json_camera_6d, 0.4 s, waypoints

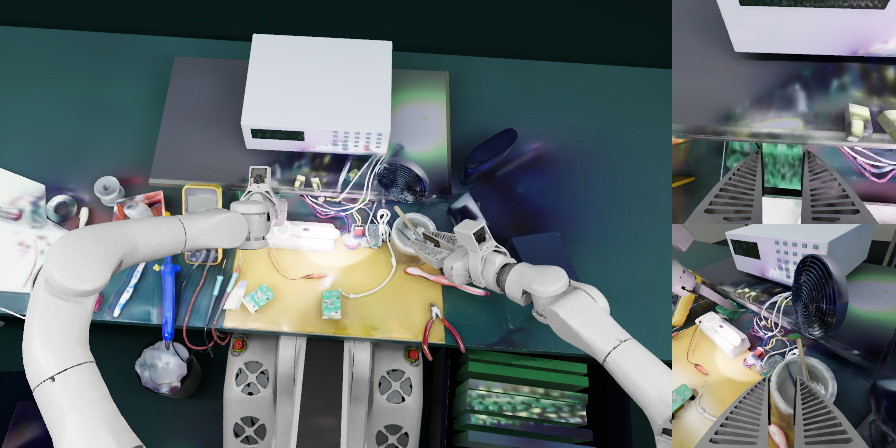R 186 37 1286, -54 -25 81, 78 -52 36, 29. L -157 -51 1397, -1 -15 99, 100 2 1, 46. Camera 1316, 2 -40 -92
{"right": {"position": [0.186, 0.037, 1.286], "rotation": [-0.331, -0.819, -0.469, 0.776, -0.519, 0.359], "gripper": 0.029}, "left": {"position": [-0.157, -0.051, 1.397], "rotation": [0.020, -0.989, -0.148, 1.000, 0.019, 0.009], "gripper": 0.046}}

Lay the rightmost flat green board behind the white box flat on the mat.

{"right": {"position": [0.192, 0.088, 1.274], "rotation": [-0.246, -0.946, -0.214, 0.902, -0.304, 0.306], "gripper": 0.030}, "left": {"position": [-0.180, -0.034, 1.366], "rotation": [0.044, -0.999, -0.032, 0.999, 0.044, -0.006], "gripper": 0.034}}
